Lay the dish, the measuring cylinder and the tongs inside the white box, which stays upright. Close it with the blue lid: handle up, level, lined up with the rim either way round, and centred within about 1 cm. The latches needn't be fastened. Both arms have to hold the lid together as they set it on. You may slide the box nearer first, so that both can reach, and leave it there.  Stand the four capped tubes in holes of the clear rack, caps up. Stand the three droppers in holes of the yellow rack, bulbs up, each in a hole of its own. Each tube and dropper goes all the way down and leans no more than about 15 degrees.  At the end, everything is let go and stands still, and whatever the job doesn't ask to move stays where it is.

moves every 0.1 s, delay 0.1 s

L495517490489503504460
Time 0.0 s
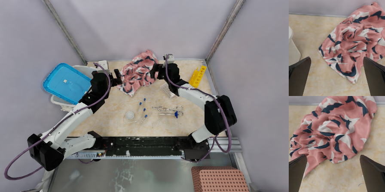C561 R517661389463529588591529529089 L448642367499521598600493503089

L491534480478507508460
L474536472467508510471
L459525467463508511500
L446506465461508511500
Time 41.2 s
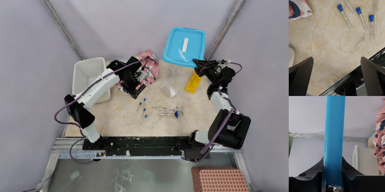C561 R570630381458493591499600507017 L481665344522596516562499421080

L579546475500531498500
L581543475501531496500
L584537476502532493500
L584531478503531490500
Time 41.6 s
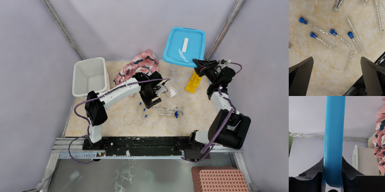C561 R570630381458493591499600507017 L505681336522597507535499407080

L580529478503530490500
L566524480503526491500
L556520483502522492500
L539512488501517493500
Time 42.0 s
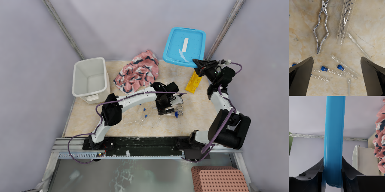C561 R570630381458493591499600507017 L527692329529596503510500400080

L528506492501513494500
L517501495500509495500
L511498496500506496500
L508498495499505497500
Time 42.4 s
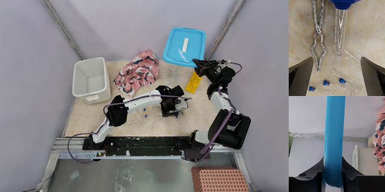C561 R570630381458493591499600507017 L534695328532595502500502400080

L507499495499505497500
L506499494499505498500
L506499494499504498500
L505499495499504498500
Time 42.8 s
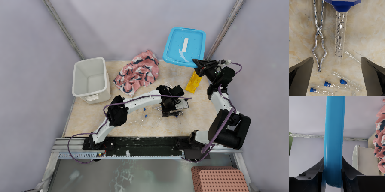C561 R570630381458493591499600507017 L535695328533594501499502400080

L504499496499503498500
L502500499
hold
hold
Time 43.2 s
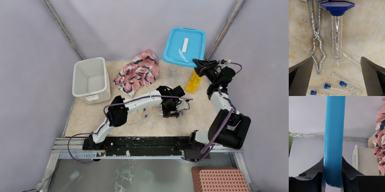C561 R570630381458493591499600507017 L537694326535594499495501400080

L498501501
L498501500
L498501501
L497501500
L497501500
L497501500
L497501500
L499505500500499501465
L501509500500499501465
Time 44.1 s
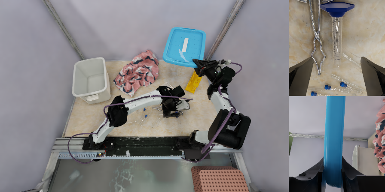C561 R570630381458493591499600507017 L537694326536593499495501400076

L506518500500499501474
L510528500
L511534499
L511535498
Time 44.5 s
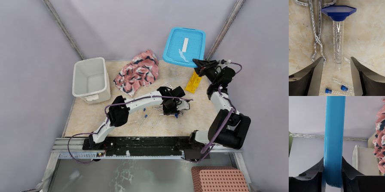C561 R570630381458493591499600507017 L539698327536593500495501400045

L509527497
L509521497
L507515498
L504513498
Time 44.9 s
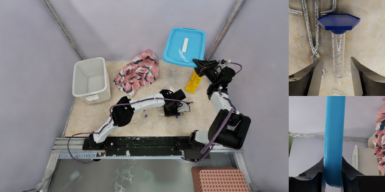C561 R570630381458493591499600507017 L541705327536593499494501400045

L502511497
L501508497
L500507497
L499508497
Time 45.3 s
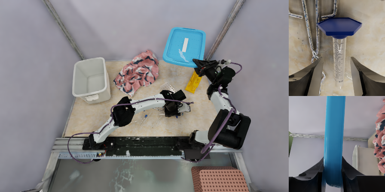C561 R570630381458493591499600507017 L542706327537593499494502400045

L499508496
L499507497
L499506498
L499503500
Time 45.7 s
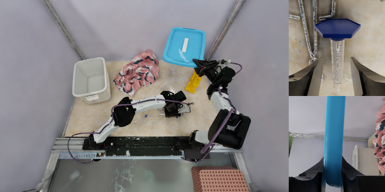C561 R570630381458493591499600507017 L542707326535593499495501400045

hold
hold
L500498501
L500498501
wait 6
L500498501500501500460
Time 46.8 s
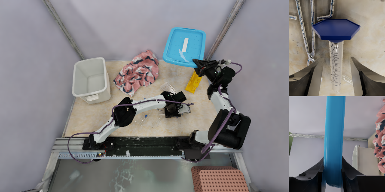C561 R570630381458493591499600507017 L542708326535594499496501400045

L500498501500501500460
L500498501500501500468
L500498501500500500482
L500498501500500500482
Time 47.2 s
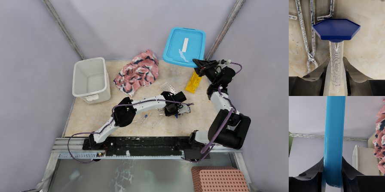C561 R570630381458493591499600507017 L542708326535594499496501400019

L500498500500500500482
L500494500
L501490500
L501480501
L501472502
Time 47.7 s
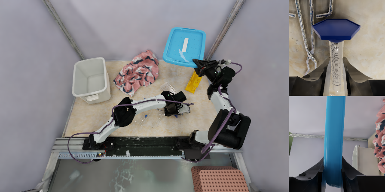C561 R570630381458493591499600507017 L541707326534594499496500400019

L490467508500496500490
L477467514499492501490
L456464521497485502490
L441453531497477501490
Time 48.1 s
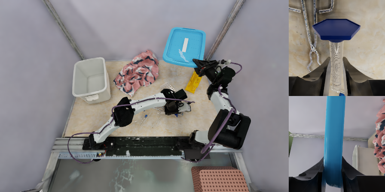C561 R570630381458493591499600507017 L539702327532595498497499400019

L427446535496472500490
L423445535497469500490
L421451531497469500490
L420458528497469500490
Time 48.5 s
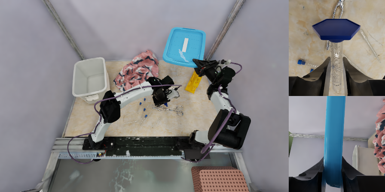C561 R570630381458493591499600507017 L519688339531595504523496403019

L419462526497469500490
L419462526498469499490
L420461526500469498490
L420462525501469498490
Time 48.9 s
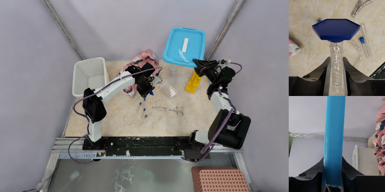C561 R570630381458493591499600507017 L494676350529595511552494415019

L420463523501470497490
L420465523502470497490
L420467523502470496490
L422466524504470495490
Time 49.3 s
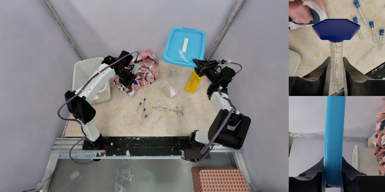C561 R570630381458493591499600507017 L469665360526594522576494435019

L424465527506471494490
L425462530510472493490
L425467530511473492490
L425472529511473492490
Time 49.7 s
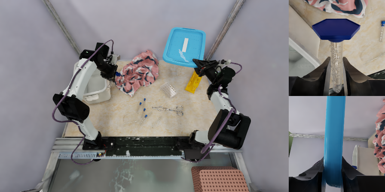C561 R570630381458493591499600507017 L442658370519592533592494462019

L426486531510475492490
L427497535510476493490
L433520539508478495490
L439539543505479496490
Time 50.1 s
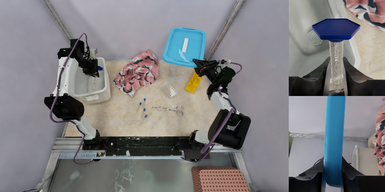C561 R570630381458493591499600507017 L416655376512589543599492489019

L457560540500481499490
L471577534496481502490
L487585525493483505490
L494584520492484508490
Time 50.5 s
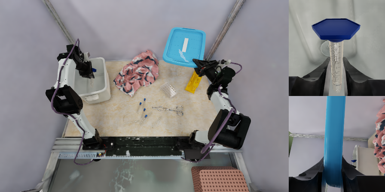C561 R570630381458493591499600507017 L402673385505591541599491509019

L498571517496487508490
L501559516499490508490
L499546512502493506490
L497537510504494504490
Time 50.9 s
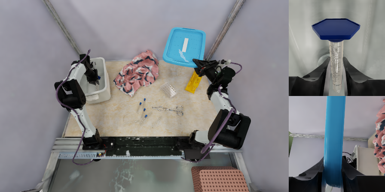C561 R570630381458493591499600507017 L402695387496595531598498519019

L497526509505496503490
L499520507504497502490
L500513507503498501490
L500510505503498501490
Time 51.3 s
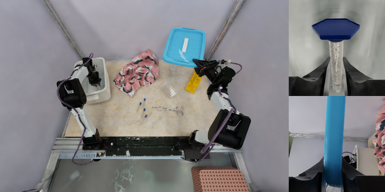C561 R570630381458493591499600507017 L401701388493594532598500522019

L501509502
L501508501
L501507500
L501507500
